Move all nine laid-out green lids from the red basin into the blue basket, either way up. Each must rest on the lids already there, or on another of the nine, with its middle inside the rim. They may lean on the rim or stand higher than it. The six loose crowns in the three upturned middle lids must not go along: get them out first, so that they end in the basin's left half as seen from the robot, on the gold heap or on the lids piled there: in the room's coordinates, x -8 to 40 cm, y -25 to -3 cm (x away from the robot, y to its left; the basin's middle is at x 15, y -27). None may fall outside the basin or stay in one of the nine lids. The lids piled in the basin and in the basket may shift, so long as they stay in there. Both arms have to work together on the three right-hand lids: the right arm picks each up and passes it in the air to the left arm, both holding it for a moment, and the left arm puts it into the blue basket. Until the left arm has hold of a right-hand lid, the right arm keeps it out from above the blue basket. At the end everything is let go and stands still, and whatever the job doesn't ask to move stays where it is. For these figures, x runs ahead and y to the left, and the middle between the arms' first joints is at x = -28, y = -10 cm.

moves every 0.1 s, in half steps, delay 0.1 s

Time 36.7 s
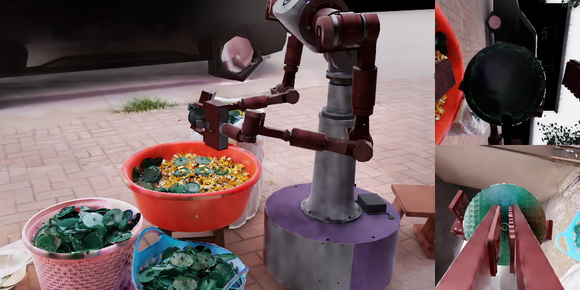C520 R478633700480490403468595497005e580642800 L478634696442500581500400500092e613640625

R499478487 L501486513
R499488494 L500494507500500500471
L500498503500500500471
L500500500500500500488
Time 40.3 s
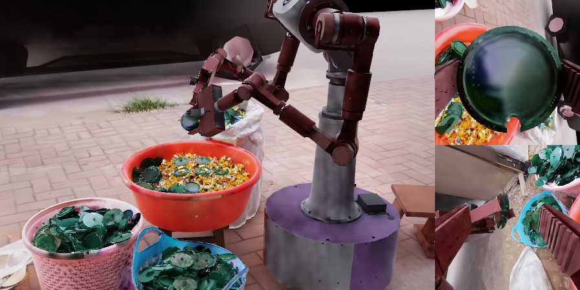C520 R476622710466540415475583549054e569643808 L471642680437554556491423563076e599641619

L476726346445486494490e540498510
L511738337440492491490e543496509
L547736338439498485490e543496509
L577722348441506482490e542494511
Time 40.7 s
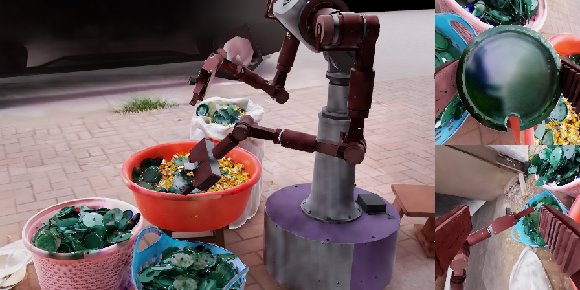C520 R476622710466540415475583549054e569643808 L468690646437574523482457588076e607641621

L595694371447512481490e537494510
L597658398457514481490e531494508
L583614427467514484490e522496507
L551564461483510490490e515498503
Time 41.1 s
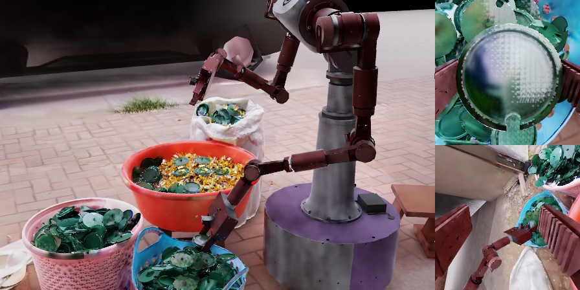C520 R476622710466540415475583549054e569643808 L489731618449586496488497599076e615639623

L519524487495504496490e506498502
L501502498
L502500501
hold
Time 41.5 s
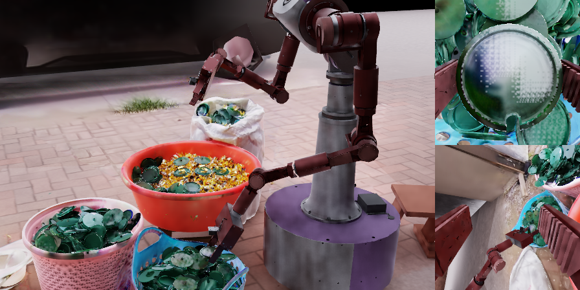C520 R476622710466540415475583550054e570643809 L491734617451587495490500600076e616639623

hold
R502516504503502500500e505500506
R502558514515504496500e505502521
R502614534532506491500e500502540
R502658561544510488500e503500557
R504688592554514487500e505498571
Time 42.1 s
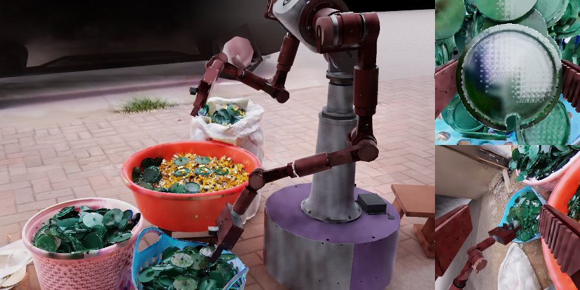C520 R476639716464555424480575564054e570643815 L491734617450587495490500600076e616639623

R509700626563516489500e505494581
R511696657568518492500e506490586
R512678680567520497500e509486589
R512646690563518502500e510482584
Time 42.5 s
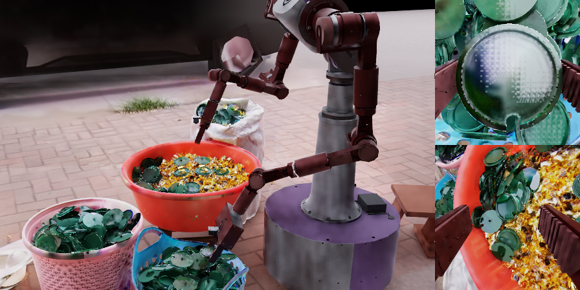C520 R478686750461587469497533595054e572641834 L491734617450587495490500600076e616639623

R510614686556514504500e509480576
R508582665548512505500e508482563
R507552626536510504500e506484546
R504528575522504504500e503490527
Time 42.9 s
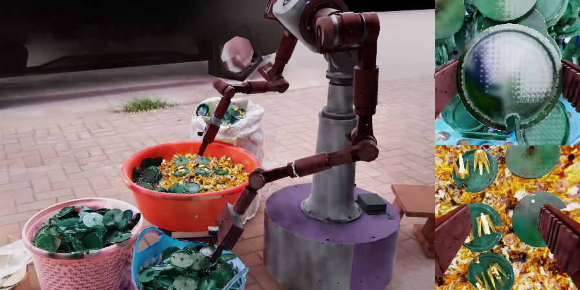C520 R479704782457590503506500600054e573638846 L491734617450587495490500600076e616639623

R502510528508500503500e502496511
R499500504
hold
hold
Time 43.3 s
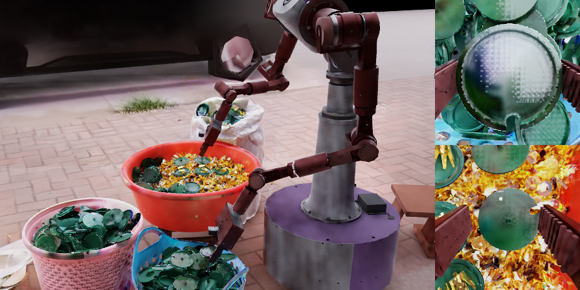C520 R480707788456589509507493600054e574637849 L491734617450587495490500600076e616639623

hold
R499512502501502498477 L500508500
R497522500501502498477 L500516500
R497524500500500500492 L498516499
R497524500e513506482 L498514499
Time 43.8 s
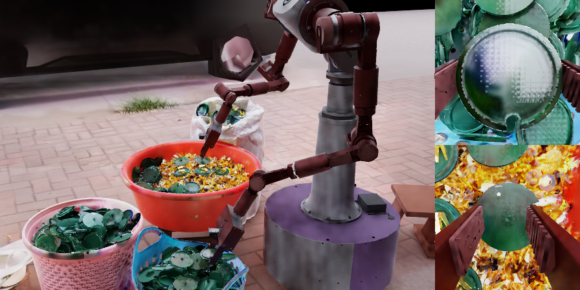C520 R480710789457590510507492599033e574637848 L492736617450587495490500600076e616639623

R497524500e517508477 L500508500
R497522500
R499512502501500498468 L500500500500500500517
R502502501501500498468 L500500500500500500517
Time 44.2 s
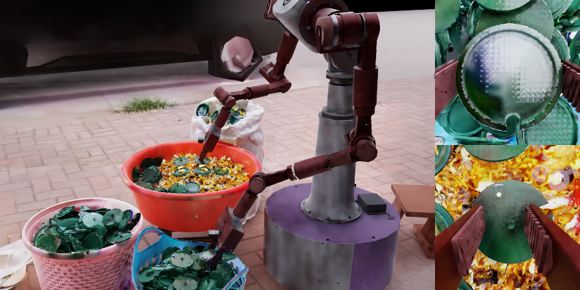C520 R479714789457590510507492599021e576638846 L492738617450587495490500600081e615639623

R500500500500500500490 L500500500500500500506
R500500500500500500495
R500500500500500500495
R501500498500500500495
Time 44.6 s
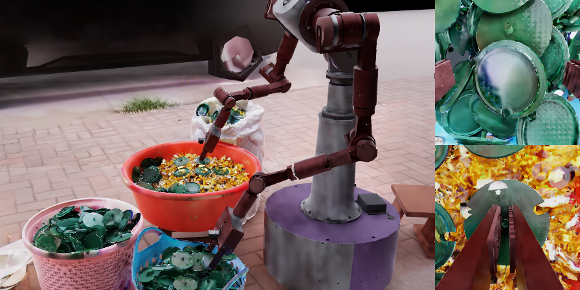C520 R479714789457590510507492599005e576638846 L492738617450587495490500600092e616639623

R500486500 L500486500
R500474500 L500474500
R500466480484498498495 L497458518514500501500
R499460464469498495495e518494513 L493446537529500504500
R499458450465498494495e516498502 L493442550535500503500
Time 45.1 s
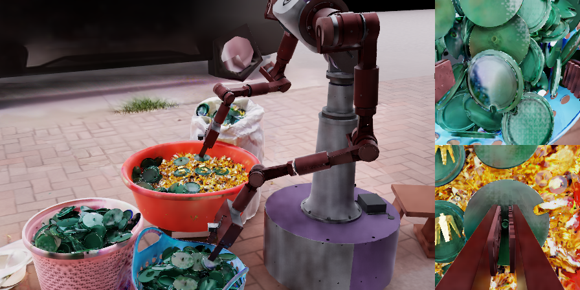C520 R479708785459591500506503600005e576637847 L490729622449586505490488599092e617639621

R502458432465498494495 L493438557533500502500
R498454429465498494495 L492438561533500502500
R499454427463498493495 L492438561535500503500
R499454427462498494495 L491438560534500505500
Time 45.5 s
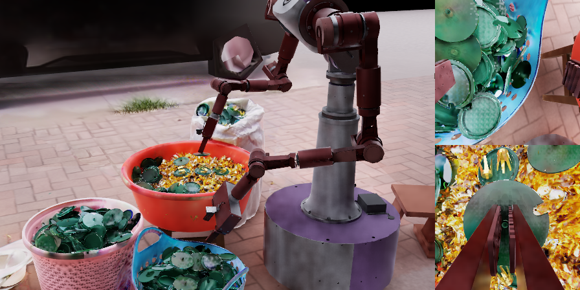C520 R479698770464590474506530595005e577637847 L488715635447580527491463592092e619638616

R499454430464498496495 L491438560534500505500
R499454430465500494495 L492438558535500503500
R499454427465498494495 L492438558533500502500
R499454427465498494495 L491436560532500504500
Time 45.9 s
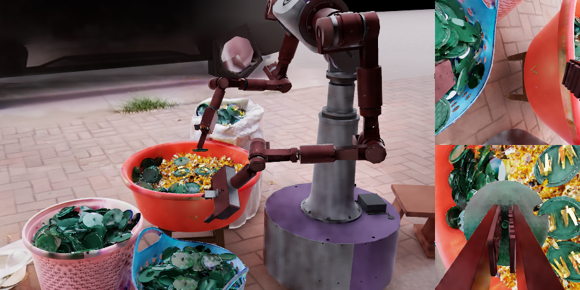C520 R479687754467580450506555583005e577638845 L487702648445570546491440580092e619637614

R500454428465498494495 L491436560534500505500
R500454428465498494495 L490438557535500503500
R498454429465498494495e506510462 L490436557533500502500
R498452429464498496495e508510456 L489436559532500504500
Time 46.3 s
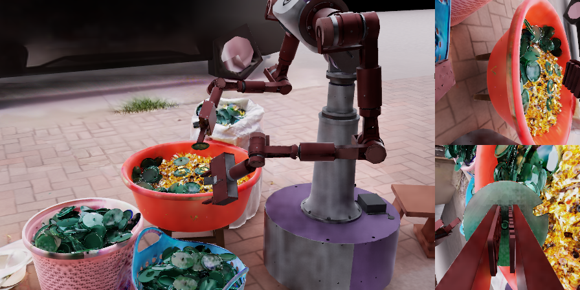C520 R478677738472565430507575566005e577640839 L485688659444555562493422562092e619638615

R499450427462500494495 L489436559534500505500
R500452428463498493495 L491436560534500505500
R499452430465498494495 L492436558535500503500
R498452429465498494495 L491436560535500503500
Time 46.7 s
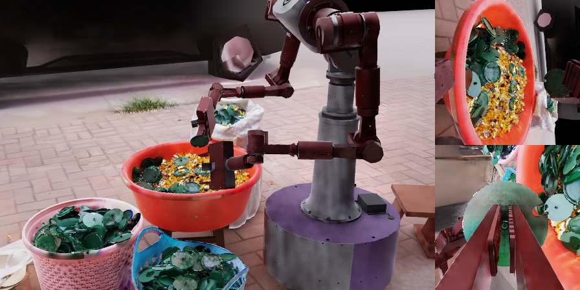C520 R479668725475547415510588546005e578641831 L483676671442538572496410543092e618638619

R499452427465498494495 L491436560534500505500
R499454427463498493495 L491436560534500505500
R500452428463498493495 L489434559535500503500
R499458440465498494495 L492444548533500502500
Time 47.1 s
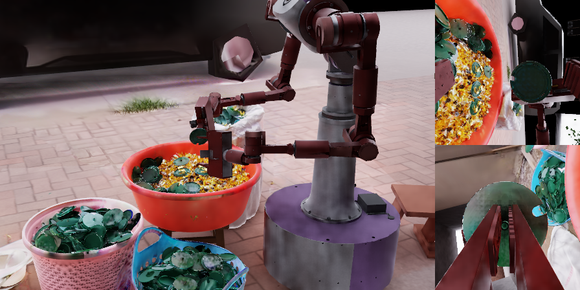C520 R479658709478523405514597520005e578643820 L481662684441516579498402518092e616639627

R499464450465498494495 L493454540532500504500
R500480473479498495495 L496476522519500501500e492502507
R502494491e504498481 L498494506e497502488
Re505500489
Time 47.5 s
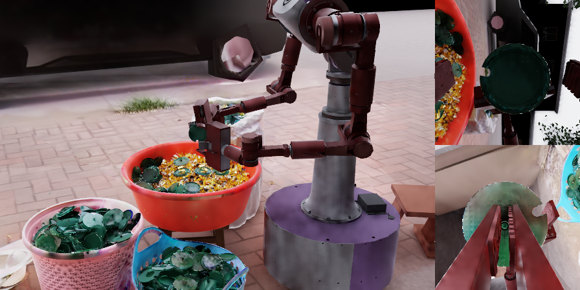C520 R478652701479505402517598501005e578643810 L480654692441500581500400500092e614640633

hold
hold
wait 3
R502488487 L498482513
R507476473 L493462527
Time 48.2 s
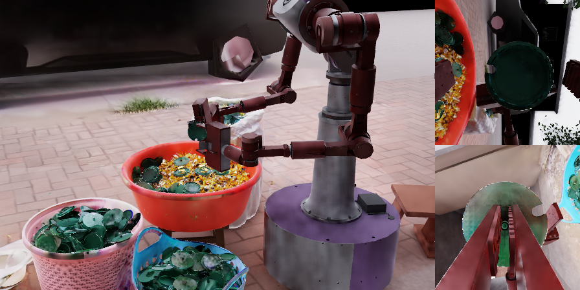C520 R478651701479505402518598501005e578643809 L480653692441500581499400500092e614640632

R506478475 L494464525
R506482482 L497472518e497500483
R502490491 L498486509499500502471e497502480
L500498503499502502471
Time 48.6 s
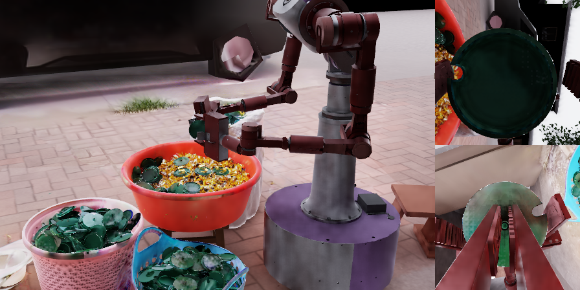C520 R479647696479505402518598501005e578643807 L478646697441500581500400500084e614640632

L500500500502500501488
L500500500500500500488
L500500500500500500488
hold
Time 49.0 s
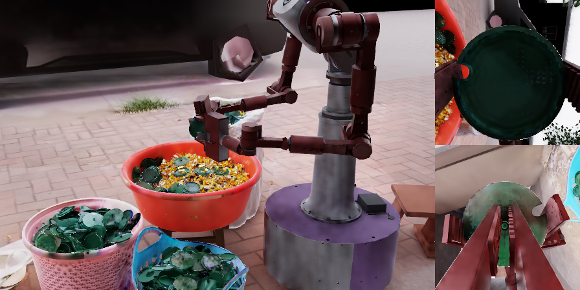C520 R479647696480505402517598501005e578643806 L478646697442500581500400500076e614640631

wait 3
R500500500500500500521
R500500500500500500521
R500500500500500500508
R500500500
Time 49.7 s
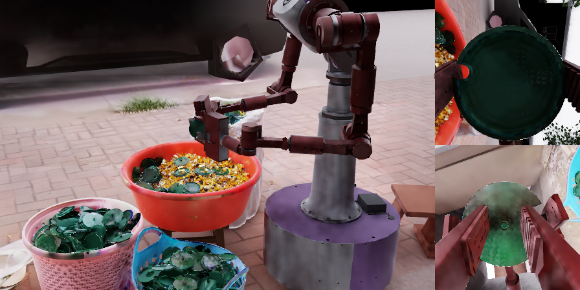C520 R479647696479505402518598501025e578643807 L478646697442500581500400500076e614640631

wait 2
R499494512 L502494491
R498486523 L503486480
R499486529516500502529 L501484478484500498490
R498486530532500504529 L500484483468500496490
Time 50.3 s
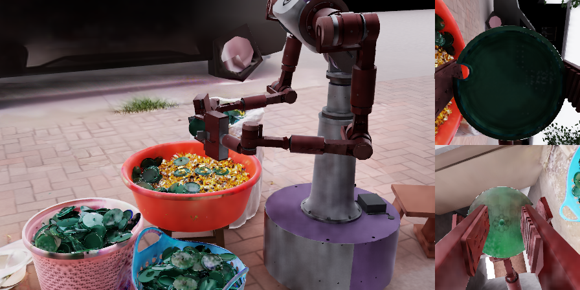C520 R479645700479509403519598506046e576643810 L478644693441503581499400504076e614640628

R496484532536498504508 L502486487462500497490
R497482528536498504500 L503486490462500497490
R497486525536498504500e456498510 L500488490461500499490
R495490524538498503500e454498491 L499490492462500497490
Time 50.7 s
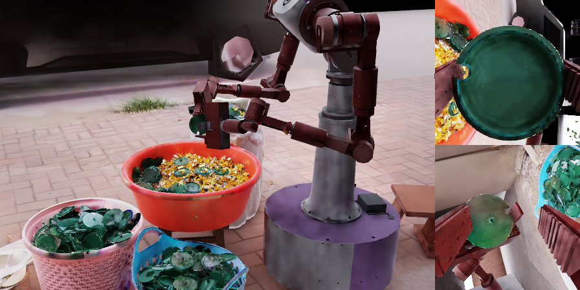C520 R479643706481536409517593533054e568643818 L479641691442528577496405531076e611640622

R496490519538498503500 L499490494464500498490
R495490516536498504500 L498490496464500498490
R497494510520498503500 L498494499481500499490
R498496503e501500481 L499496502
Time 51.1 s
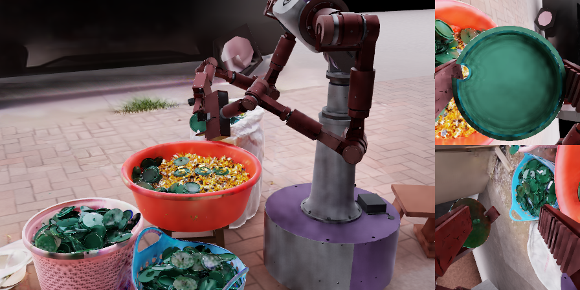C520 R477639709481555419514583553054e559642816 L479639690443545568495415552076e606641622

Re513502482
hold
hold
hold
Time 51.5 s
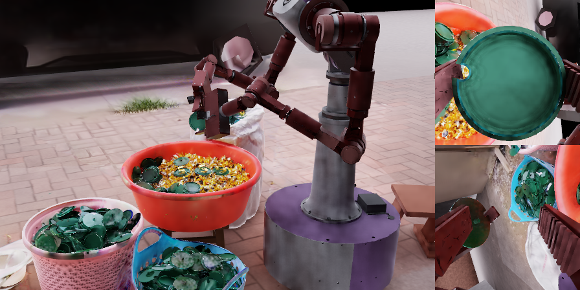C520 R478639709481555419514583554054e559642814 L479639690443545568495415552076e605641622

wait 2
L492510494496498499490e496500499
L473538475489496502490e488502499
L449576451480492500490e483502500
L430610424471488499490e471504499
L420632399463488500490e465504497
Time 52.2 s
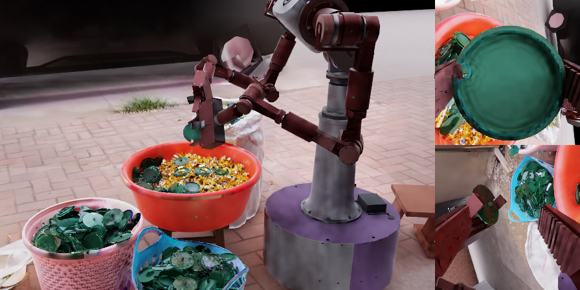C520 R478639709481555419514583554054e559642814 L469655680439555558492424564076e601641622

L420650379457488498490e461502499
L427660362452490497490e457502498
L440664355452494495490e455502497
L456660351452496492490e452500497
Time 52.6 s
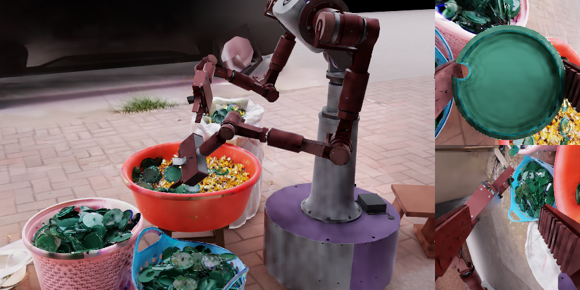C520 R478639709481555419514583554054e559642814 L454690650438572531485451586076e593642621

L472650353451500489490e452498497
L487636366455504487490e454498499
L500620381459506488490e458496499
L509602400465508487490e464496498
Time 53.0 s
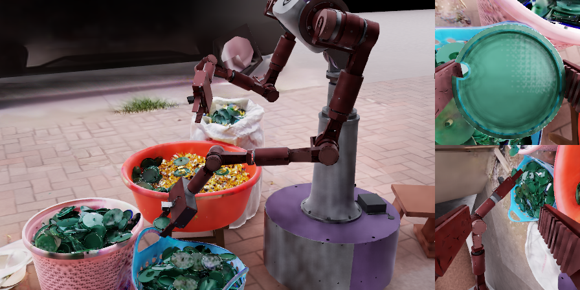C520 R478639709481555419514583554054e559642814 L451720621444583505485484598076e584641621

L511580424474508488490e470496498
L511558448482508491490e477498498
L506530472489504495490e487498501
L503510490e494500501
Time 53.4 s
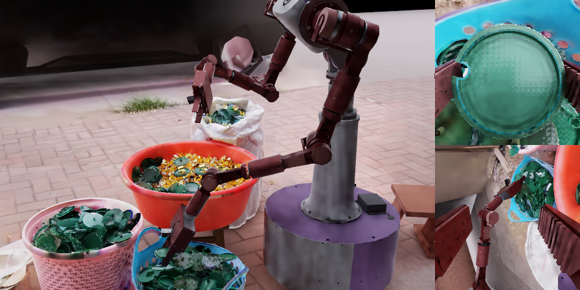C520 R478639709481555419514583554054e559642814 L453733609450587495490499599076e579641621

hold
hold
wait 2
R494514505504500501500e500500500
R479548522515502503500e496500505
